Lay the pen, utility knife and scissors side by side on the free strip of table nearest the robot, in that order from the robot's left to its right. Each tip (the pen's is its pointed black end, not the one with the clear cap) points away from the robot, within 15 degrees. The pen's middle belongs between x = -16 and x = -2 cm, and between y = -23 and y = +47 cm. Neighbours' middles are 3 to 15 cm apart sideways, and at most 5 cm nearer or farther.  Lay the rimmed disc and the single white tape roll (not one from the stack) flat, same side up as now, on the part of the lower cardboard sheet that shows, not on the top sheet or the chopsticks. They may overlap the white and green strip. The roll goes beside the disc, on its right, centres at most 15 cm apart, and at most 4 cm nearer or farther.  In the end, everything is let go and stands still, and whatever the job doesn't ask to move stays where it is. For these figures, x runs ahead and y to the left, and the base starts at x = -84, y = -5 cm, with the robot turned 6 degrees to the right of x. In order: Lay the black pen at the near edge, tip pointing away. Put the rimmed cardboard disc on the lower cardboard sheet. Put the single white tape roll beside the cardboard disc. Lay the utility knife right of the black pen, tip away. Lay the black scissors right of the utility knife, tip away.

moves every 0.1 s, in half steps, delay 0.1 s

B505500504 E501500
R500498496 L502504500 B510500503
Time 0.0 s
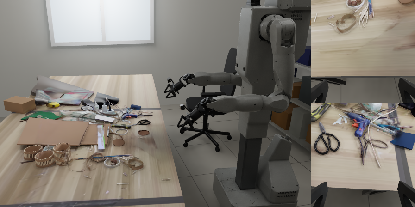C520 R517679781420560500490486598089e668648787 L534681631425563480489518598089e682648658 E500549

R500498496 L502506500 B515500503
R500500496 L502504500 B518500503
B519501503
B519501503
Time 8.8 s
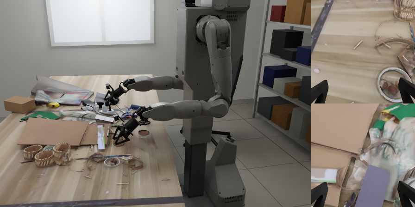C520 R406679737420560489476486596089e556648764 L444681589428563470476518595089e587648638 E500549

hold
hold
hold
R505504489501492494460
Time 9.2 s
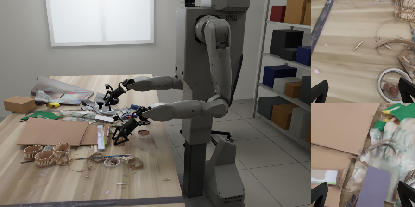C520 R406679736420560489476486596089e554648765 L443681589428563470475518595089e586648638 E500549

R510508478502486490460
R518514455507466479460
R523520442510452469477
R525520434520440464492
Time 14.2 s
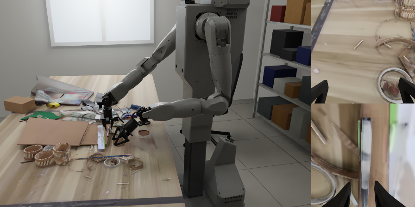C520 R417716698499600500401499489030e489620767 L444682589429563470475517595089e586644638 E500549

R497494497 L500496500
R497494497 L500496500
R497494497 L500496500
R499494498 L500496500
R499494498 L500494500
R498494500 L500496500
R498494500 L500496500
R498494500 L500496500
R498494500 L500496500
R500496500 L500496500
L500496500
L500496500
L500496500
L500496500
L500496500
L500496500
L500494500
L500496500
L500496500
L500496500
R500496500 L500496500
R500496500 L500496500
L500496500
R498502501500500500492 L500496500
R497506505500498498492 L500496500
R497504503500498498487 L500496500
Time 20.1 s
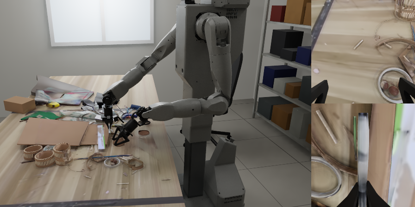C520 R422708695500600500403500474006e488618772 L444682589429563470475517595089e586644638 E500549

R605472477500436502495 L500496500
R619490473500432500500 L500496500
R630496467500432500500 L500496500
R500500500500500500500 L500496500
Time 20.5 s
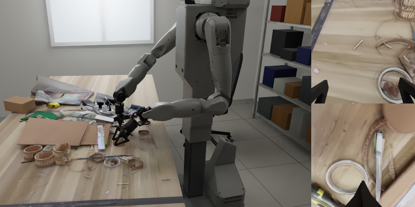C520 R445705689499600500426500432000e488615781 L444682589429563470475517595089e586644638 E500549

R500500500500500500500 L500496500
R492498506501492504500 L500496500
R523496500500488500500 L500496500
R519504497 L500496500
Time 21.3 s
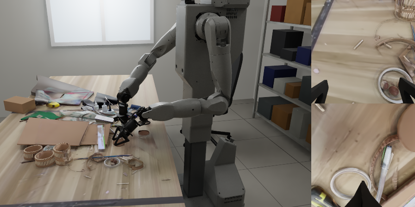C520 R444706689499600501427500432000e488615782 L444682589429563470475517595089e586644638 E500549

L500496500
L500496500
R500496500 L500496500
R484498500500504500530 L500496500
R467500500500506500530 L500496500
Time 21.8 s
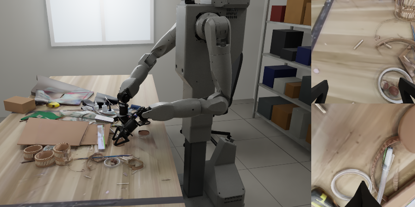C520 R444706689499600500426500432008e488615781 L444682589429563470475517595089e586644638 E500549

R443504498500510500522 L500496500
R428508498500514500500 L500496500
R435500496500510502500 L500496500
R454494492498506501500 L500496500
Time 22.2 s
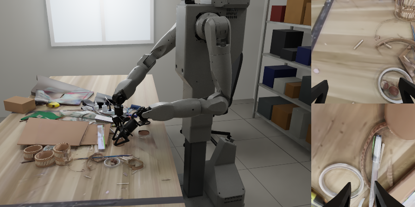C520 R433709690500600501421500438029e487616777 L444682589429563470475517595089e586644638 E500549

R479494495 L500496500
R493494496 L500496500
R498494501 L500496500
R498496501 L500496500
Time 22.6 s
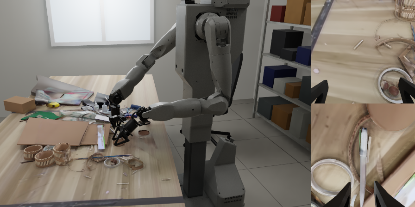C520 R431708689500600500421500439029e486615775 L444682589429563470475517595089e586644638 E500549

R496496501 L500496500
R498496501 L500496500
R496494501 L500496500
R496494499 L500496500
R496494499 L500496500
R498494501 L500496500
R500496500 L500496500
L500496500
L500496500
L500496500
L500496500
R500496500 L500496500
L500496500
L500496500
L500496500
L500496500
L500496500
L500496500
L500496500
L500496500
L500496500
R500510500505502503492 L500496500
R500524500509502506492 L500496500
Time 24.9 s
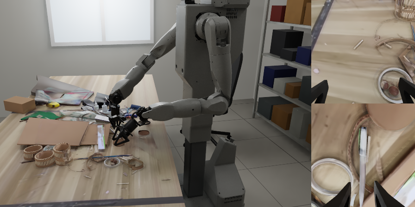C520 R431708689499600500420500439026e486616773 L444682589429563470475517595089e586644638 E500549

R500542498514502510500 L500496500
R503550495515504512500 L500496500
R504540493511502507500 L500496500
R506526491 L500496500
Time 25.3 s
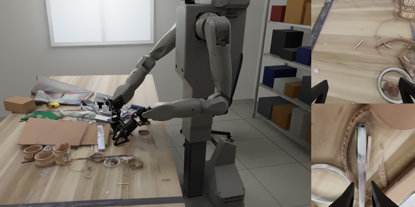C520 R431717689493599510419500441021e487618768 L444682589429563470475517595089e586644638 E500549

R502512499
R501506502 L500496500
R501504504 L500496500
R503502503 L500496500
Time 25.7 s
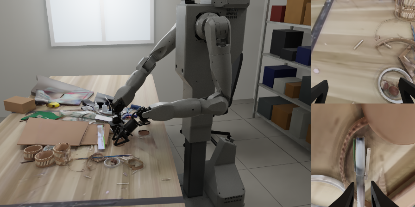C520 R431719688493599510419500441021e487619765 L444682589429563470475517595089e586644638 E500549

R503500503 L500496500
L500496500
L500496500
L500496500
L500496500
L500496500
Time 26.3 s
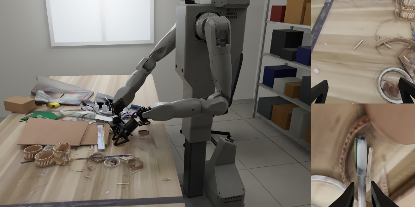C520 R431720688493599510419500441021e488619765 L444682589429563470475517595089e586644638 E500549

R500496500 L500496500
R500496500 L500496500
R500496500 L500496500
R500496500 L500496500
R500496500 L500496500
R500496500
R500496500 L500496500
R500496500 L500496500
L500496500
R500496500
R500496500
R500496500 L500496500
R500496500 L500496500
R500496500 L500496500
R500496500 L500496500
R500496500 L500496500
R500496502 L500496500
R500502500500500500494 L500496500
R500506500500500500494 L500496500
R500506500500502500495 L500496500
L500496500
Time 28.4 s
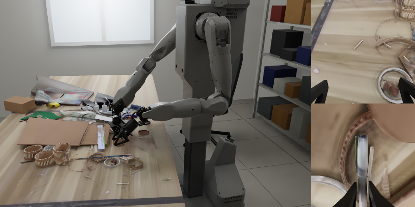C520 R431721689493599510419500441015e488619765 L444682589429563470475517595089e586644638 E500549

R501498496500500500494 L500496500
R500496498500500500494
R500496500 L500496500
R500496500 L500496500
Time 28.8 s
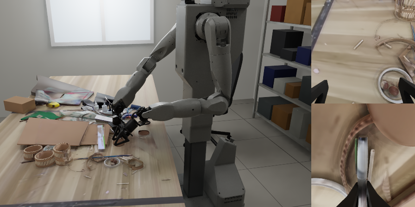C520 R431721689493599510419500441010e488619765 L444682589429563470475517595089e586644638 E500549

R498496500 L500496500
R498496500
R498494500 L500496500
R500494500 L500496500
R500496500 L500496500
R500496500
R500494500 L500496500
R500496500 L500496500
L500496500
R500496500 L500496500
R500496500 L500496500
R500496500 L500496500
R500496500 L500496500
R500496500 L500496500
R500496500 L500496500
R500496500
R500496500 L500496500
R500496500 L500496500
R500496500
R500496500
R500496500 L500496500
R500496500 L500496500
R500496500 L500496500
R500480500500500500491 L500496500
R500466500500498500491 L500496500
R524440494498482500492 L500496500
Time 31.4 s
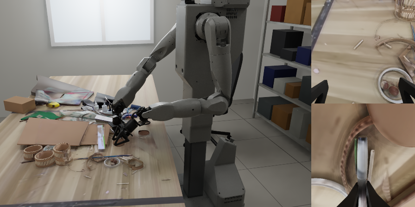C520 R432719688494599510420501440009e487618767 L444682589429563470475517595089e586644638 E500549

R541422494496466499492 L500496500
R577442489494454499492 L500496500
R599470486496448499492 L500496500
R620490483497446495492 L500496500
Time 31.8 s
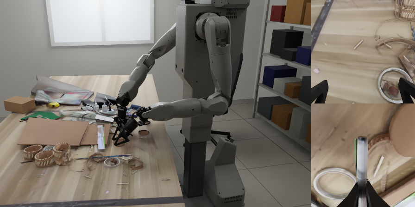C520 R445709686491599505440499420009e486615776 L444682589429563470475517595089e586644638 E500549

R629496482498444493492 L500496500
R623492478498444493492 L500496500
R620492477498446493492 L500496500
R613496479498448493492e522514504 L500496500
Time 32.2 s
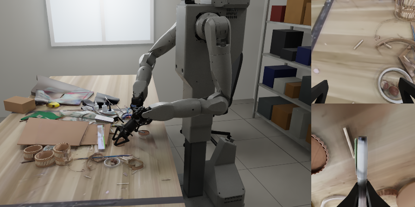C520 R472710680495600501477500403009e488616780 L444682589429563470475517595089e586644638 E500549

R607498478497450495492e529520499
R594520481500456494492
R584540488502460492492 L500496500
R544544489499474496492e535528484 L500496500
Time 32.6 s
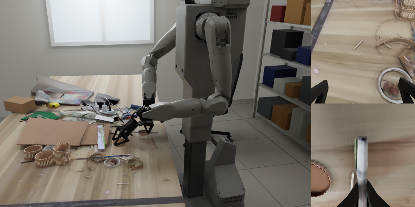C520 R491714677500600501510501401009e492619779 L444682589429563470475517595089e586644638 E500549

R506544491498488500492e542530490 L498496500
R504538501
R514530510 L500496500
R508512502500500498514 L500496500
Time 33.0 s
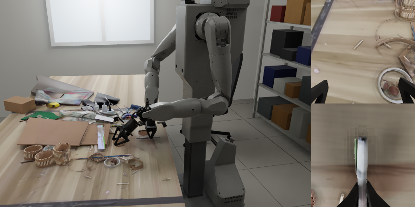C520 R491721677500600500515500401009e497623777 L444682589429563470475517595089e586644638 E500549

R502502499500500500514e523510500 L500496500
R499498496500498500511e520510501 L500496500
R510502501 L500496500
R513502505 L500496500
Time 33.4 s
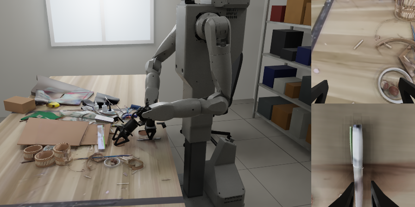C520 R490722676499600499516499401021e499625777 L444682589429563470475517595089e586644638 E500549

R505498503 L500496500
R500496500 L500496500
R500496500 L500496500
hold
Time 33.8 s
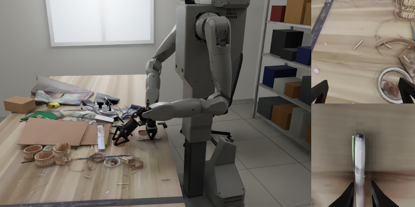C520 R491722676499600500516500401021e499625777 L444682589429563470475517595089e586644638 E500549

L500496500
L500496500
R500496500 L500496500
R498496500 L500496500
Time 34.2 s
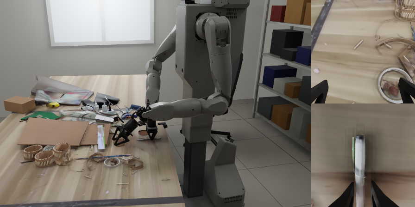C520 R491722676500600500516500401021e499625777 L444682589429563470475517595089e586644638 E500549

R500496500 L500496500
R500496500 L500496500
R500496500 L500496500
R500496500 L500496500
R500496500 L500496500
R500496500 L500496500
R500496500 L500496500
R500496498 L500496500
R500496500 L500496500
R500496500 L500496500
R500496500
L500496500
R500496500 L500496500
L500496500
R500480500 L500496500
R500464500
R491428510498504501540 L500496500
R481400524497508503540 L500496500
R450416568499512504540 L500496500
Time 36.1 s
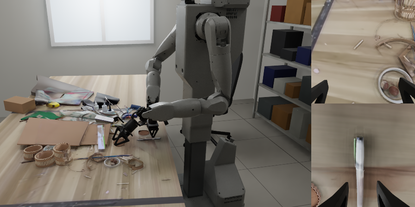C520 R492711678500600499514499401055e498622783 L444682589429563470475517595089e586644638 E500549

R429446597501512504535 L500496500
R448478580503508505523e501466568
R455500579501508502509e511472563
R459514580498508501500 L500496500
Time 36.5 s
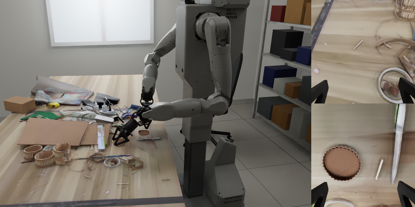C520 R480705693496600500507500400089e497616796 L444682589429563470475517595089e586644638 E500549

R473540563500508500500
R484562545504508501500 L500496500
R497552512 L500496500
R510530492 L500496500
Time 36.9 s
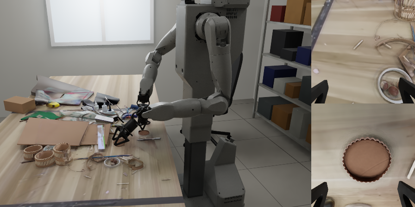C520 R475715704496600501502501400089e499615801 L444682589429563470475517595089e586644638 E500549

R507510489
R499500496 L500496500
R496496499
R496496499 L500496500
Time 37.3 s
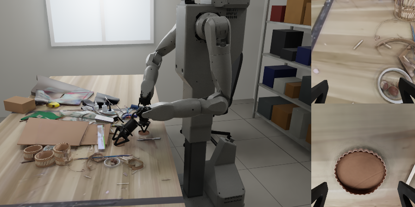C520 R477716701497600500503500400089e500616799 L444682589429563470475517595089e586644638 E500549

R498496500 L500496500
R496496501 L500496500
R498496500 L500496500
R498496500
R498496500 L500496500
R498496500 L500496500
R498496500
hold
L500496500
R500496500 L500496500
R500496500 L500496500
R500496500 L500496500
R500496500 L500496500
R500496500 L500496500
R500496500 L500496500
R500496500 L500496500
R500496500 L500496500
R500496500
R500496500 L500496500
L500496500
R500496500 L500496500
R503502503 L500496500
R507510504 L500496500
R507522506
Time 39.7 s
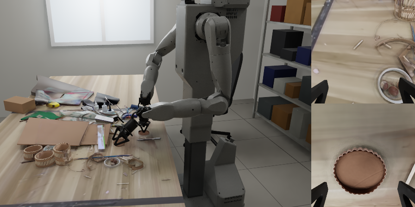C520 R477716701496600499503499400089e500617799 L444682589429563470475517595089e586644638 E500549

R509532506
R511526507 L500496500
R511514499
R507506496 L500496500
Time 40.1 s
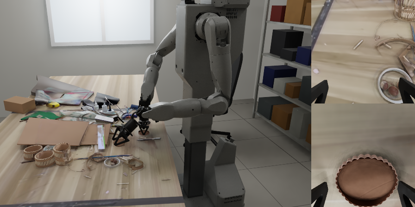C520 R477722703496600500502500400089e501618798 L444682589429563470475517595089e586644638 E500549

R505504497
R504502499500498500480 L500496500
R506502500500498500480
R506500500500498498490
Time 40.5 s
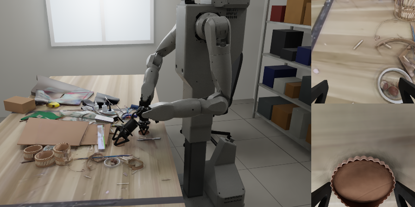C520 R477722703496600500503500400076e501618798 L444682589429563470475517595089e586644638 E500549

R506498500500500498494 L498496500
R506494500500500498494 L500496500
R504490499500500500494 L500496500
R504492499500500500504
R504494501 L500496500
R504494499 L500496500
R504494499 L500496500
R504494499 L500496500
R504494499 L500496500
R502496500 L500496500
R502496500
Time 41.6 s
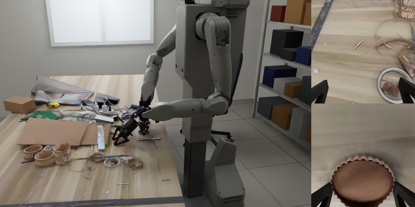C520 R477722703496600500503500400076e501618798 L444682589429563470475517595089e586644638 E500549

R502496500
R500496500 L500496500
L500496500
L500496500
R500496502 L500496500
L500496500
hold
R500496498 L500496500
L500496500
L500496500
L500496500
L500496500
hold
L500496500
R500496500 L500496500
R500496500 L500496500
hold
R500480500 L500496500
R500466500 L500496500
R487428495 L500496500
R469400494
R418408475497502503500 L500496500
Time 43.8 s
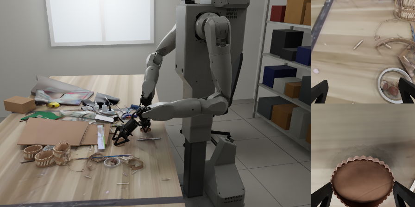C520 R479712702498600501503501400076e499616799 L444682589429563470475517595089e586644638 E500549

R378432460499504504500 L500496500
R361466456 L500496500
R365482445500502502500 L500496500
R368490443498504501500 L500496500
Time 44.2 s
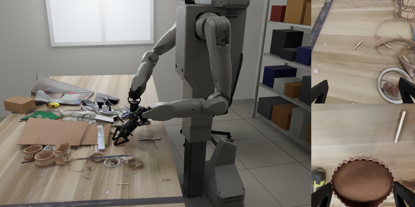C520 R454704695497600501500501400076e491612792 L444682589429563470475517595089e586644638 E500549

R367492445
R365490447 L500496500
R364488444500504502500e464492400
R364484442e464488390
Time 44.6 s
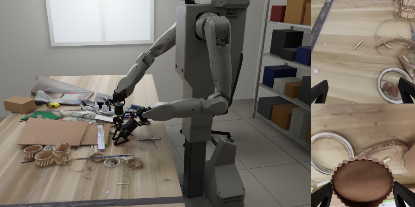C520 R429704687498600501498501400076e483612774 L444682589429563470475517595089e586644638 E500549

R371488440 L498496500
R376492445500502502500 L498496500
R374490445 L500496500
R395506452 L500496500
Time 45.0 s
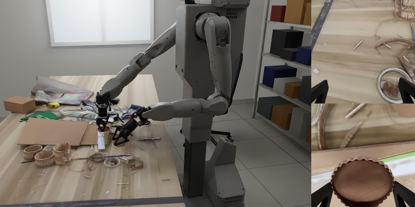C520 R406705678498600500495500400076e477609752 L444682589429563470475517595089e586644638 E500549

R410522458500502502500e498456316
R443540471e518464317
R468550481e522492357 L500496500
R483542487e526494375 L500496500
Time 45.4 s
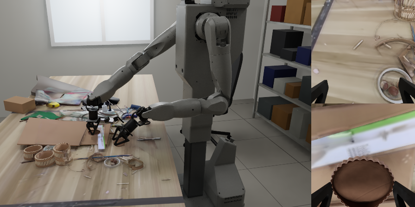C520 R395711674497600500495499400076e477605730 L444682589429563470475517595089e586645638 E500549

R490532489e532494382
R498514491502500500514e521494425 L500506498
R499502489500500500512
R500504492498500500508
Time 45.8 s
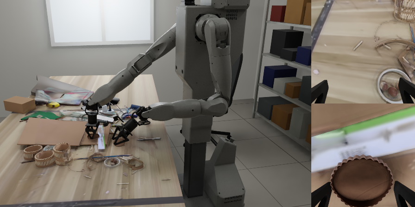C520 R394714671497600500495499400087e481604715 L443682589428563470475517595089e586646638 E500549

R499506506
R499504504
hold
hold
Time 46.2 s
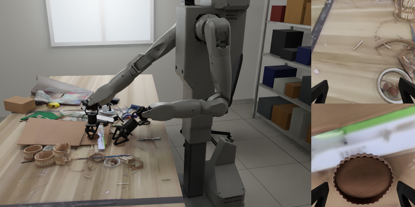C520 R394715673497600500494500400087e481604714 L443681589428563470475518595089e586646638 E500549

hold
hold
hold
R497502503
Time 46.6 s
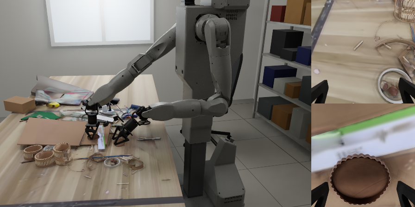C520 R394715673497600500494500400087e481604713 L444681589428563470475518595089e586646638 E500549

R500504502 L500504500
R500504500 L500504500
R500504500 L500504500
R500504500 L500504500
R500504500 L500504500
R500504502 L500504500
R500504500 L500504500
R500504500 L500504500
R500504500 L500504500
R500504500 L500504500
R500504500 L500504502
R500504500 L500504500
R500506500 L500504500
R500504500 L500506500
R500504500 L500504500
R500504500 L500504500
R500490502500500500460 L500506500
R500474500500500500460 L502506500
R519444521500490500460
R539420543500482500475e475564758 L500492502e500498500
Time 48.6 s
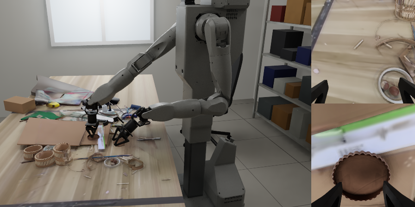C520 R394712672497600501496501400036e480604718 L444683589429564470475518595089e586645638 E500549

R573432585498474500491e489580817 L498494501e500506500
R608446642501466498500e505576848 L500504500
R640454679502458499500e521558865 L502512499
R667454699502450499500e532536876 L502510501
